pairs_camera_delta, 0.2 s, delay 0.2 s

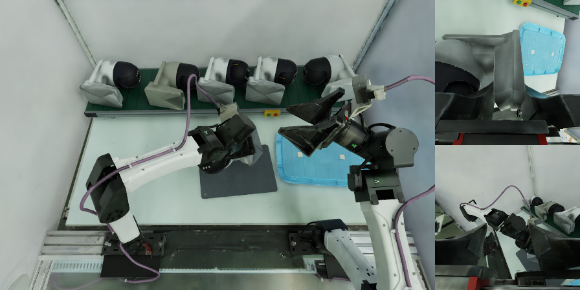R 158 -57 594, -87 -50 2, 36 -60 71, 86. L 90 11 879, 37 -16 92, 89 -22 -40, 42. Camera 951, -2 -51 -86

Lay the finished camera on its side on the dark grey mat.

R: position x=+0 y=+0 z=+0 grip=+1 | L: position x=-5 y=-44 z=-7 rotation rx=+23.4 ry=+3.5 rz=+3.3 grip=-42
